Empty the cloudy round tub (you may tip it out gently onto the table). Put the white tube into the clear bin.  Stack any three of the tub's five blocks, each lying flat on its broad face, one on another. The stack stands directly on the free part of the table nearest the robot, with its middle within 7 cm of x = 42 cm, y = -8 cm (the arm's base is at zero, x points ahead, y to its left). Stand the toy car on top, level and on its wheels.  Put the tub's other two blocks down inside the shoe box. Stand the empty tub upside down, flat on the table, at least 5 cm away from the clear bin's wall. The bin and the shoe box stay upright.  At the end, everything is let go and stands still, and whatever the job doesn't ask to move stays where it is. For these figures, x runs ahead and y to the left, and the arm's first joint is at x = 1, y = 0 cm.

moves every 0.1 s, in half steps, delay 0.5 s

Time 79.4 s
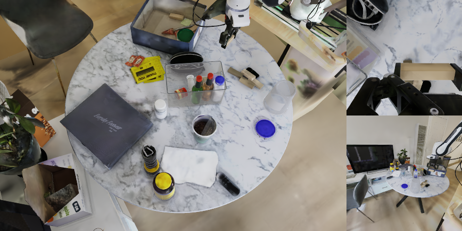C563 R562736463500600499563501578073e627589514

R432504539
R430504538
R426504542
R415504554
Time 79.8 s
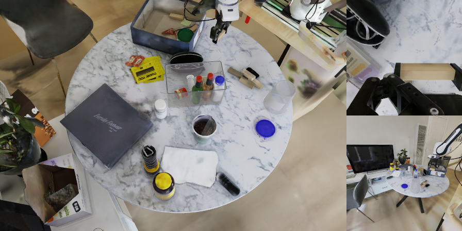C563 R552736471499600498562502578073e623590517

R428504546
R423506550
R421508552
R413506560
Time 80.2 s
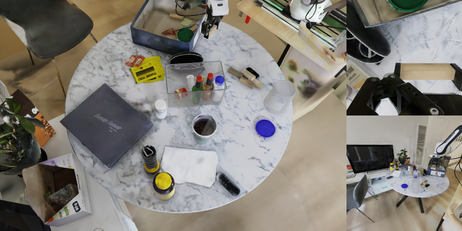C563 R543736478499600498562502578073e619593520

R427506548
R425506550
R421508554
R413506560
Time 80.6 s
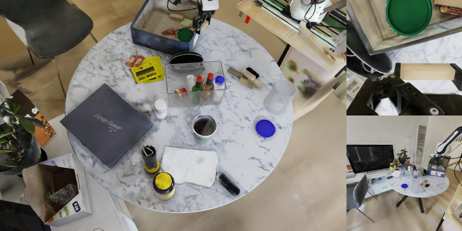C563 R534736484499600498562502578073e616595523

R425506550
R423508552
R421510556
R413508562506498498490
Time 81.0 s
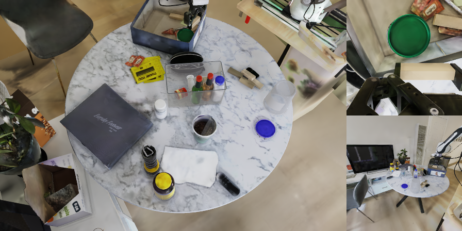C563 R525736491499600498562502578073e612599526

R427508552506498498490
R423510554
R421510556
R413508564
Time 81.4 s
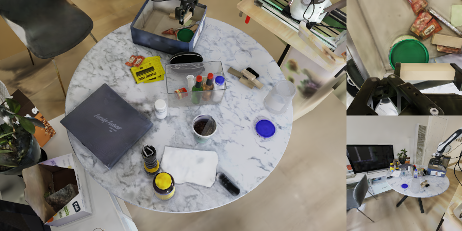C563 R515736499499600498562502578073e608603529

R425508554
R423516554
R421522556
R413524564506498498490
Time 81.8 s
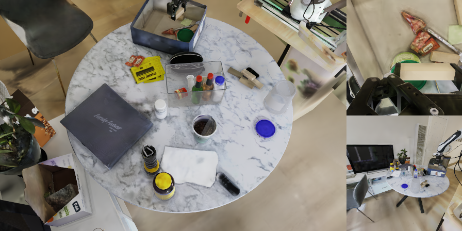C563 R506736506500600498562502578073e603607532

R427522552506498498490
R438548543506498498490
R448570531506498498490
R452590530508498498490
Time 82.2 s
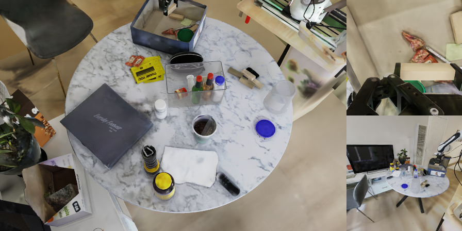C563 R497736513499600497562502578073e599613535

R461574522508498498490
R467580514508498500490
R471582511510498501490
R474584509510498503490
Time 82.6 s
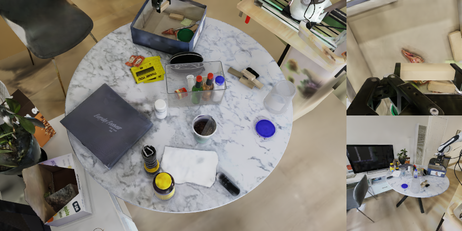C563 R489739520499600496562503578073e595621537

R474576507510498505490
R474570507508498504490
R474560507508498504490
R474550509510498505490
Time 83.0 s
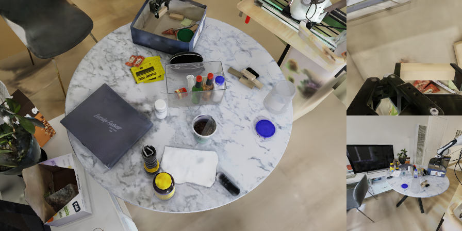C563 R487750522501600496563502578073e590630538

R474544509510498506490
R474538509510498506490
R476530509510498505490
R476528509510498505490
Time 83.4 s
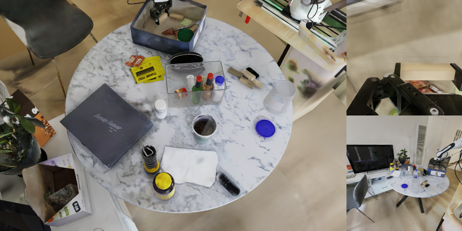C563 R487760522502600496562502578073e588636538

R476526509510498505490
R478528507510498505490
R480530507510498505490
R480524509510498505490
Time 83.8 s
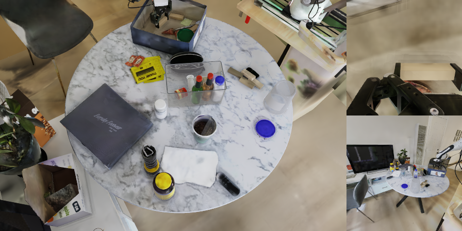C563 R486766522502600496562502578073e587640537

R480518509510498506490
R478514509510498506490
R480510509510498505490
R480510507510498505490
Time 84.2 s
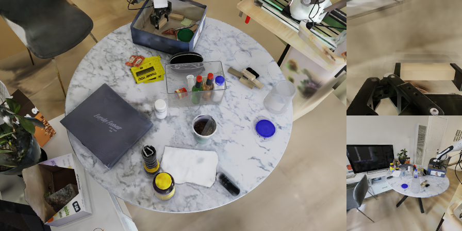C563 R486768522502600496563502578073e586643537

R482510507510498505490
R484510505508498504490
R488508501506500502490
R492504502
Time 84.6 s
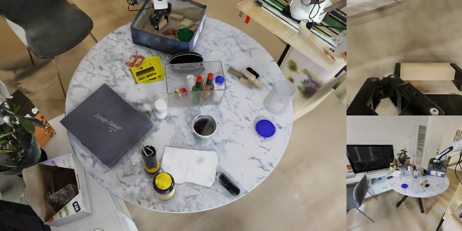C563 R486770522502600496563502578073e586644537

R496500504
hold
R504498504
R504500500
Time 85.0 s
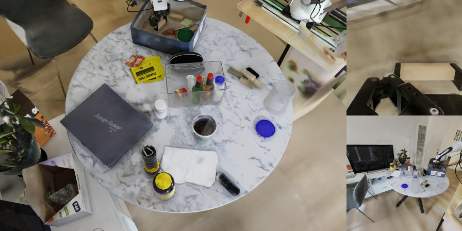C563 R484771523501600499561500579073e585645536

R504500498
R504498498
R504498498
R504498498
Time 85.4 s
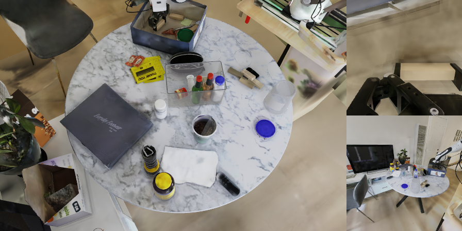C563 R483771523500600500561500579073e585646535

R504498498
R504498498
R504498498
R504498498
R504498498
R504498498
R504498498
R504498498
R504498500498500500515
R504498500498500500515
R504498502500500500515
R504498502500500500509
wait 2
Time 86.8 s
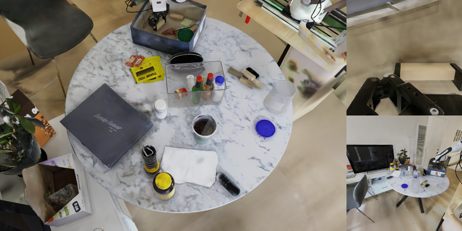C563 R483771523500600500562500579073e585646535

hold
hold
hold
hold
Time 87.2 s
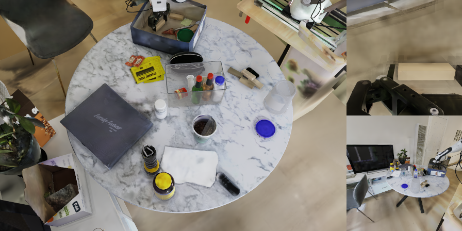C563 R483771523500600500562500579088e585646535

hold
R498472500
R498444500
R498402500
R502370500
R516350495
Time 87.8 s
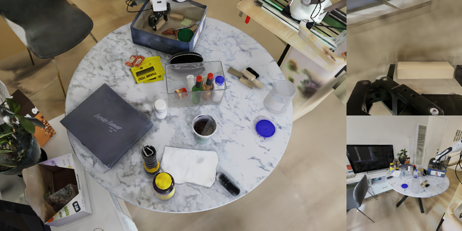C563 R484771523500600500562500579088e585645535

R527344489498502494500
R552380471496504492500
R572416456494506492500
R585448444493508490500
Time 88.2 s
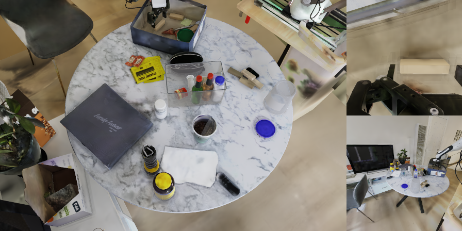C563 R482763523499600500561501579088e586640536

R593476439493510490460
R593488437490510492460
R591494437490510494460
R562496453492508498470
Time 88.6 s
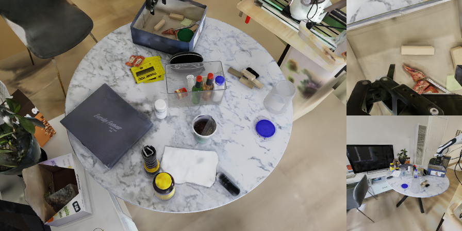C563 R483742522499600501561500579088e591627536

R560494455492508498480
R561494451492510498489
R567494441490512497500
R548492452492510500500
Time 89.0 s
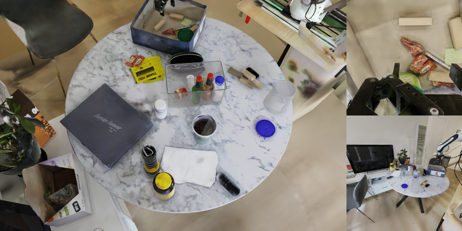C563 R496737513504600499563498577071e597617534

R550490452492510500500
R555490449492510500500
R563490441490510499500
R546492452492508500500
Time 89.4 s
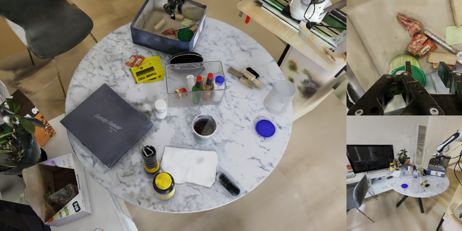C563 R507738506508600498565497576046e600611533

R548490452492510500500
R551490449492510500500
R559490441490512499500
R544490454492510502500
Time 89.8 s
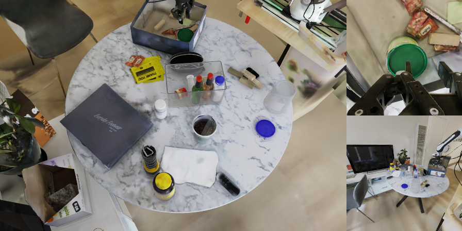C563 R516738499510599496567496574046e604607531

R546488452492510502500e529470475
R549488450492510500500
R557488441492512500500
R541488450494510502500
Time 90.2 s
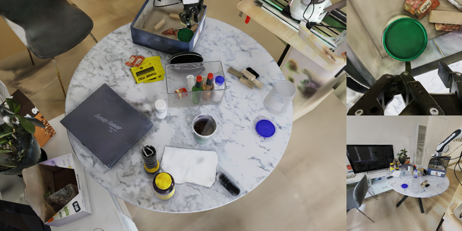C563 R526738492513599494569496572046e607603529

R543488446494510502500
R545488444492510502500
R553488435492510500500
R537488448494508502500
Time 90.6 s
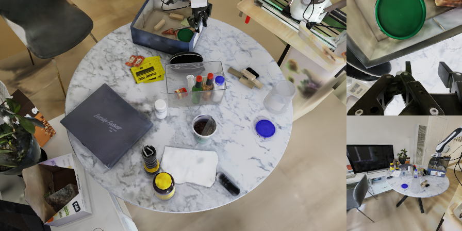C563 R535738485515598491571496570046e611600527

R539488448494510502500
R541486444494510502500
R551488437492512500500
R535488448494510502500
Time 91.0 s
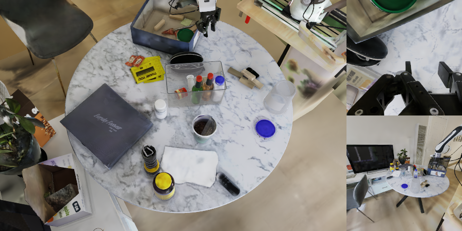C563 R545738478517598488573496568046e614597525

R537486446494510502500
R541486444494510502500
R549486434492512500500
R533488446494510502500
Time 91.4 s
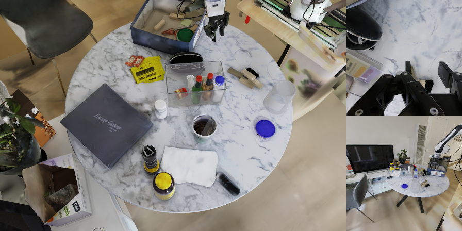C563 R554738471519597486574495567046e617594522

R535486446494510502500
R537486442492510502500
R548486430492510502500
R533488444494510504500
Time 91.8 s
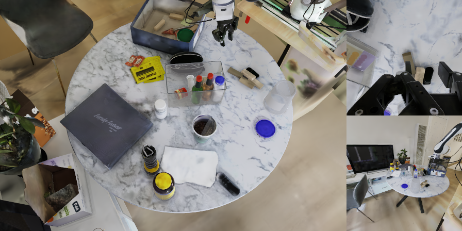C563 R563738464521596484576494564046e620592520

R535488444494510502500
R537486440494510502500
R546486430492512502500e528488467
R529486441494510502500
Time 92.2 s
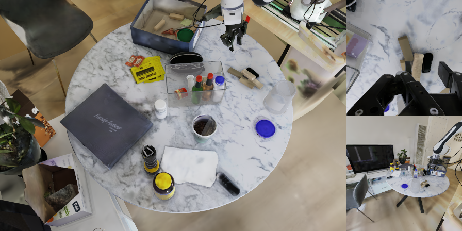C563 R573738457523596482578493562046e623591517

R531498441494510504500
R533508438494510504500
R542516430492510502500
R533542436492508500500
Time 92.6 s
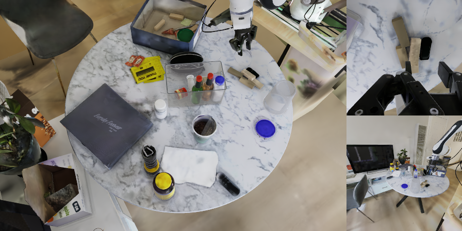C563 R582738450525595479579492560046e625589515

R517558445492508500500
R502568456492508500500
R492568466492506500500
R486552469492506500500
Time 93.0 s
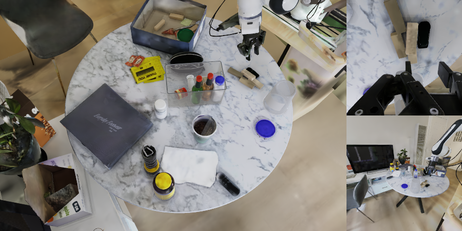C563 R590739444525594478581492558046e626589512

R481544471494504500500
R475536471494504502500
R472532469496504502500
R472530469496504502500
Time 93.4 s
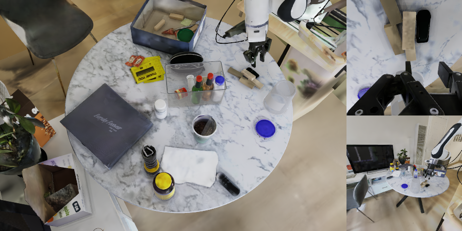C563 R596746440524594477582493557046e621592510

R471528471496504502500
R471528471496504502500
R471528473496504502500
R473528473496504504500
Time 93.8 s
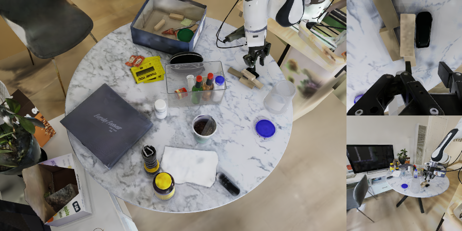C563 R598752440525594476582492557046e614597509

R473522473496504504500
R473516475496504504500
R473512475
R471510477
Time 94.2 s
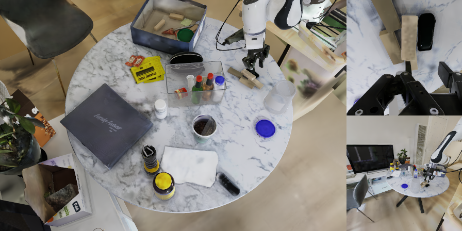C563 R598755440526594476582492557046e612599508

R471508477
R471508477
R477508479
R487508485
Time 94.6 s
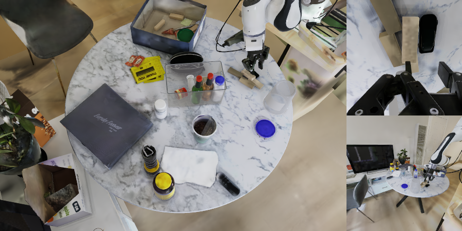C563 R598757439526593475582492556046e610601508

R494506492
hold
hold
R500496504
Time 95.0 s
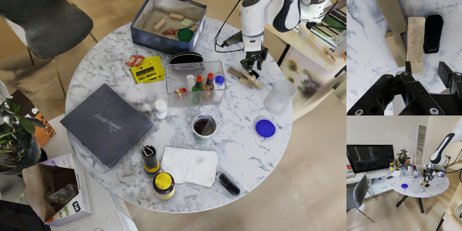C563 R596757438524594474583494556046e609602507

R500496504
R500496504
R500496504
R500496504
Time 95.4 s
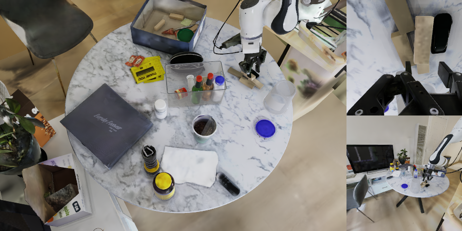C563 R594759436524593473583494555046e607603507

R500496504
R500496504
R500496504
R500496504
R502496504
R502498504
R504498504
R504498502
R504500502
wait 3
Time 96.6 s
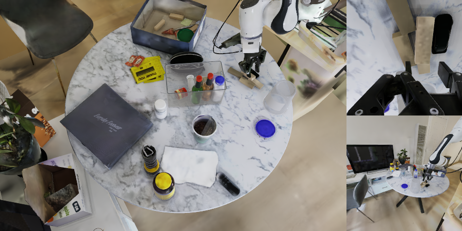C563 R594758436523594473583495555046e607603507

hold
hold
R502510500
R502518500
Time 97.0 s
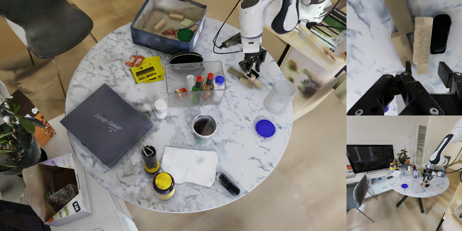C563 R594758436524594474583495555046e608603507

R502522500
R500528500
R498532498500498500500
R498534496
R498534492
R497534488
R495532486
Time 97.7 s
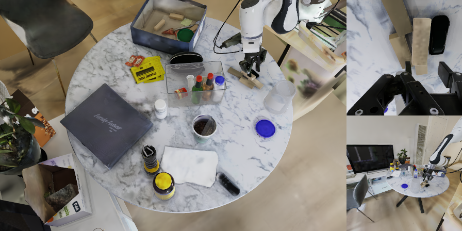C563 R595759437524594474583494555046e607603507

R493530486
R491526486
R491522486
R491520488
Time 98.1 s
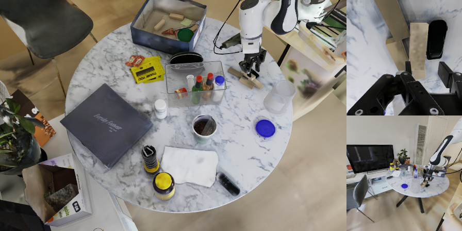C563 R595761438524594475583493556046e606604507

R493518488
R493518488
R495516490
R496512492
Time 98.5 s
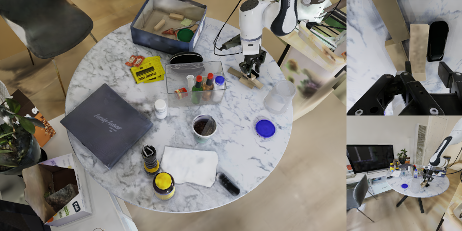C563 R596762438525594475583493556046e605606506

R498508496
hold
hold
R498496502
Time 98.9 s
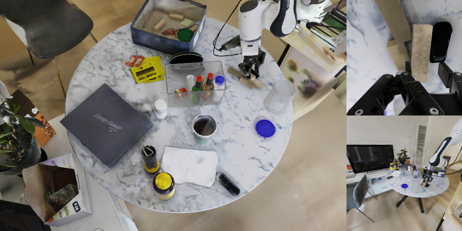C563 R595764437524594475583494556046e604607505

R500496502
R500496502
R500496502
R500496502
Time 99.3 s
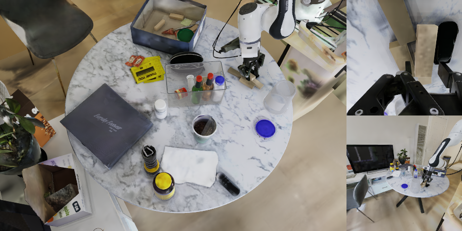C563 R595765436524594474583494555046e603608504

R500496502
R500496502
R500496502
R500496502
R500496502
R502496502
R502498502
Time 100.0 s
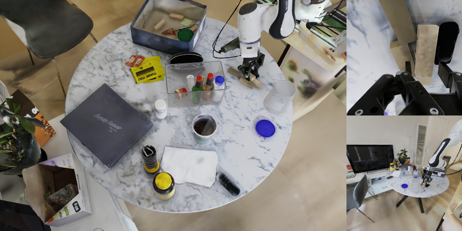C563 R594765436524594474583494556046e603608504

R504498502
R504500502
R504500502
R504500502500500498460
R504500502500500498460
R504498502500500498460
R502498502500500498467
R502498502500500498476
R502498502500500498477
R502498500500500498477
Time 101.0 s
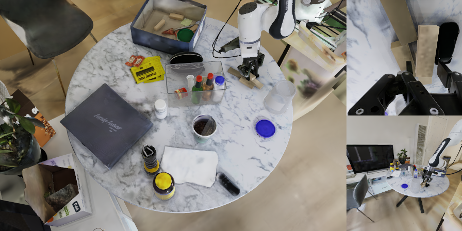C563 R594765436524594474583494556038e603608504

hold
hold
hold
hold
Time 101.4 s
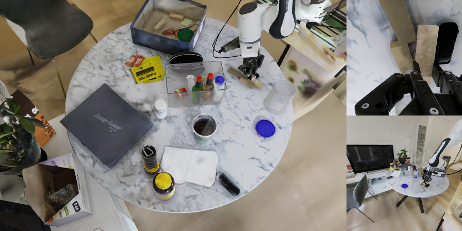C563 R594765437524594474583494556024e603608505

R498468500
R498438500
R496394502
R496362508
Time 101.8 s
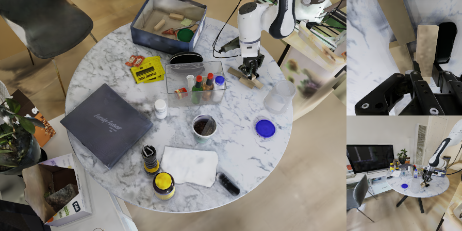C563 R595765437525593474583494556024e603608505

R471354527506508504490
R446362547510512506490
R427406562512518507490
R417444564512520507490
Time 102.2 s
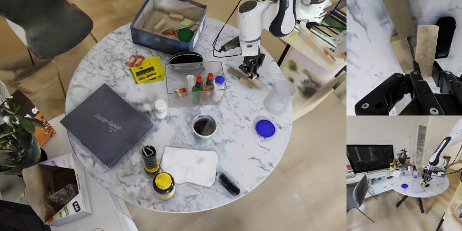C563 R595761436526593473582493556024e606605507

R413470558510520506490
R432484535506518502490
R426490528506520500490
R418492530508522500490
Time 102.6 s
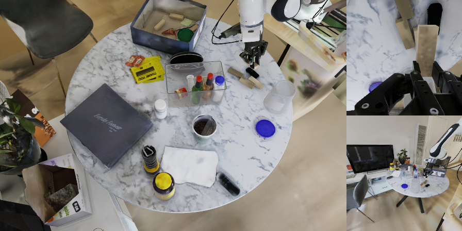C563 R590740437525593473585493553024e620593512

R406492533508524502490
R421494524506520502490
R421498520506520500490
R419500520506522500490
